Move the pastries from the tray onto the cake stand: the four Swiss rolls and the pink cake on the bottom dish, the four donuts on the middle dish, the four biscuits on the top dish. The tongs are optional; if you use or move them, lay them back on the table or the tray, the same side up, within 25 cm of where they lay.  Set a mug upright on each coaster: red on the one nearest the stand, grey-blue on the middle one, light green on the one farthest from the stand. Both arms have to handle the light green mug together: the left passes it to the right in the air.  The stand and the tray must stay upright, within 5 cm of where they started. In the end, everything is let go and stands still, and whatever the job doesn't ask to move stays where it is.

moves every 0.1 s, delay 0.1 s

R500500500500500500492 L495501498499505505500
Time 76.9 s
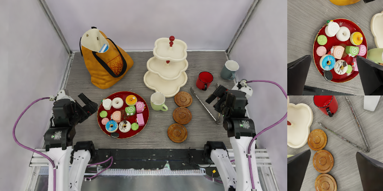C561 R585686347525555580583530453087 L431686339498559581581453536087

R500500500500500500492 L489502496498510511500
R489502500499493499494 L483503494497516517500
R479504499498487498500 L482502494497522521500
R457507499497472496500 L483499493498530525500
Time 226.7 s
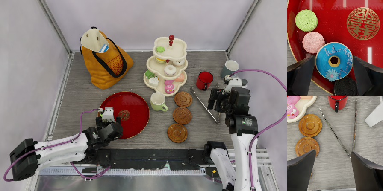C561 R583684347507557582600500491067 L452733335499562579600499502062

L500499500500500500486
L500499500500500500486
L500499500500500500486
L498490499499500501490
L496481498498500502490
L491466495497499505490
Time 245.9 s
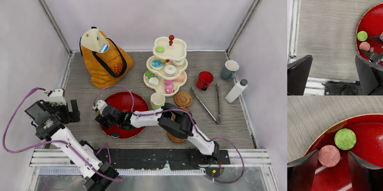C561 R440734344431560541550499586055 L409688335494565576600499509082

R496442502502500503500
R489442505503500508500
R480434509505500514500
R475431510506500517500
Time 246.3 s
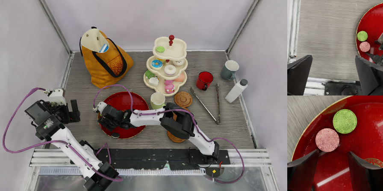C561 R446737341439570538550497587055 L409688335494565576600499509082

R474431511506500518500
R474431511506500518500
R473431511506500519500
R475434511506500518500
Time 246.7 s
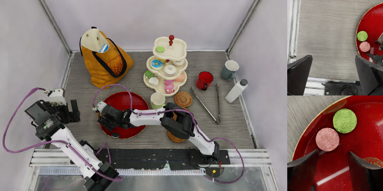C561 R445735341439569538550497587055 L409688335494565576600499509082

R479444509506500516500
R485462507505501512500
R492483505503501507500
R497502503
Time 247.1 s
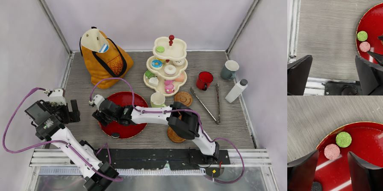C561 R439717343428556541550501587055 L409688335494565576600499509082

R501510502
R502511501
R503512501
R503512501500500497500
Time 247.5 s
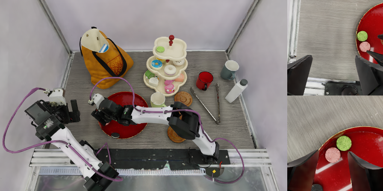C561 R438717344427555541550501587055 L409688335494565576600499509082

R503512501500500497500
R503512501499500497500
R503512500499500497500
R503512500
R502511499
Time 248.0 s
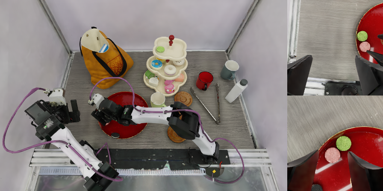C561 R438717344428555541550500587055 L409688335494565576600499509082

R502509499
R502505499
R502502499
R502501499
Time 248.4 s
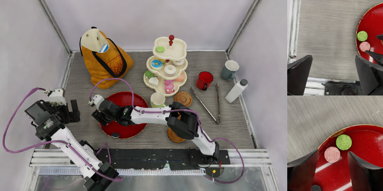C561 R438719344428556541550500587055 L409688335494565576600499509082

R502501499
R502501499
R502501499
R502501499
R502501499
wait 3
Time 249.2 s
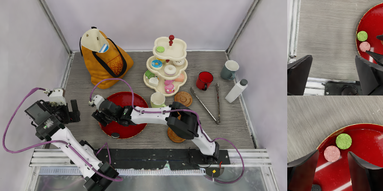C561 R439720344429557541550500587055 L409688335494565576600499509082

R500498500
R499497500
R502505498
R505513497
R505516498
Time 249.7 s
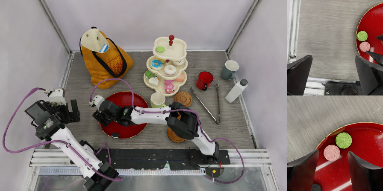C561 R440722343430559540550499587055 L409688335494565576600499509082

R500511500501500504500
R492503503502500507500
R489503503502500507500
R489506503502500506500
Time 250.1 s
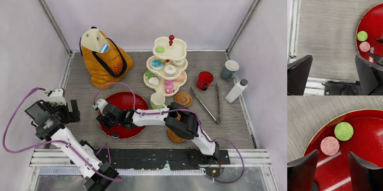C561 R443728342431560540550499587055 L409688335494565576600499509082

R491511503501500505500
R493517503501500503500
R493520503
R491518503
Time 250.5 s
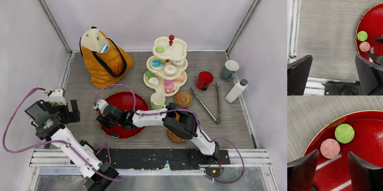C561 R442731342430559540550499587055 L409688335494565576600499509082

R489516504
R490510504
R491505504
R491499503501500503500
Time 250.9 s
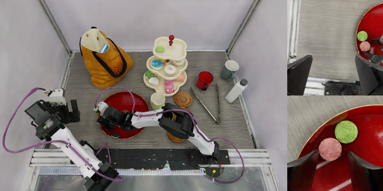C561 R441736343430559540550499587055 L409688335494565576600499509082

R492497503501500503500
R492497503501500503500
R492497503501500503500
R492497503501500503500
R493497502
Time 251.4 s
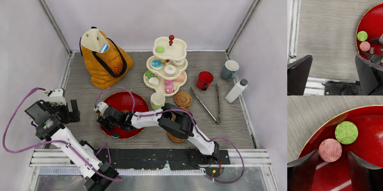C561 R441736343430558541550499587055 L409688335494565576600499509082

R495497502
R497497501
R498497501
R499497501
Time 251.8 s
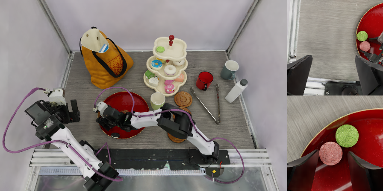C561 R440736343429557541550500587055 L409688335494565576600499509082

R499497500
hold
hold
hold
R500499500500500500466
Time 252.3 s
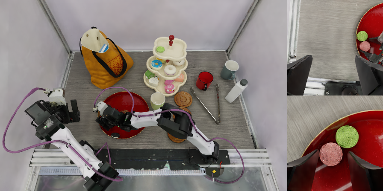C561 R439736343429557541550500587055 L409688335494565576600499509082

R500498500500500500466
R500498500500500500476
R501499500500500500481
R501499499500500500481
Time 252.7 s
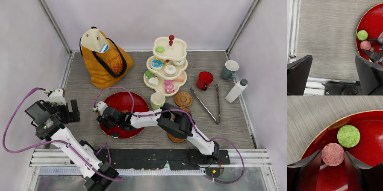C561 R439736343429557541550500587042 L409688335494565576600499509082

R501499499500500500481
R502492499
R503484499500500499490
R506472498499500497490
R508459498499500496490
R515444500498501495490
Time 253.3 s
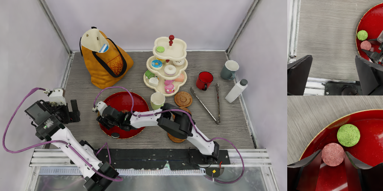C561 R440735343431560540549499587042 L409688335494565576600499509082

R521431502498501496490
R536428511497502496490
R549433520497503496490
R566442529495505493490
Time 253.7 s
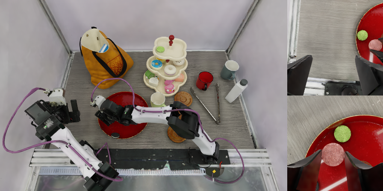C561 R446717346433562540551499586042 L409688335494565576600499509082

R575449531494506491490
R578454531494507491490
R578454529494509492490
R574452529496511495490
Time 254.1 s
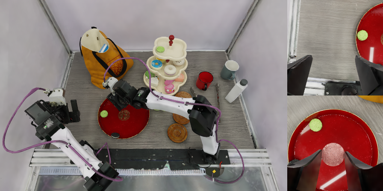C561 R466701359441567545560499580042 L409688335494565576600499509082

R572448530497513497490
R570445532499516499490
R570443533500517500490
R570445533501519501490
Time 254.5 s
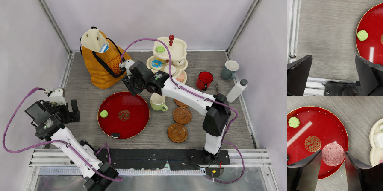C561 R486686373450568554572499569042 L409688335494565576600499509082

R571447532501521501490
R572451532500521501490
R572453531500521500490
R569459532499519500490
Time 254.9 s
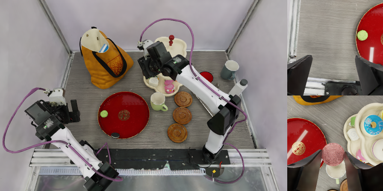C561 R506669387460564565584498554042 L409688335494565576600499509082

R564468534498517500490
R554488536494514499490
R545509537490510497490
R530523535490506497490
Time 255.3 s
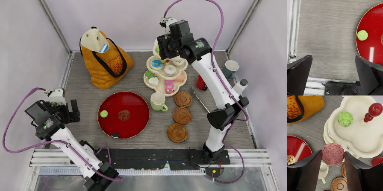C561 R523655399470559575592499538042 L409688335494565576600499509082

R520525532493504498490
R505525527497501499490
R496521526501500501490
R491521522502499502490
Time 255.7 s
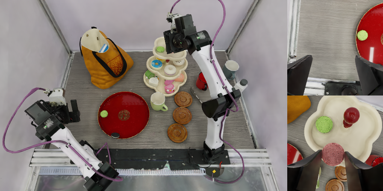C561 R530662410476564573595499532042 L409688335494565576600499509082

R491525521
R495532514499499500490
R498532509497500500490
R499522505
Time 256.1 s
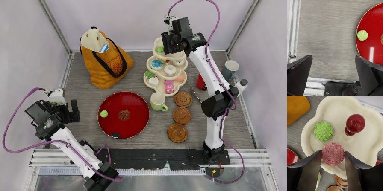C561 R528668414476564573595499532042 L409688335494565576600499509082

R500510503
R500504503
R500504502
R500505501
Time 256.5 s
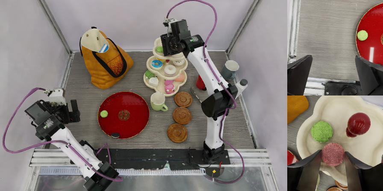C561 R528671415476564573595499532042 L409688335494565576600499509082

R501504500
hold
R500498499
R500497499
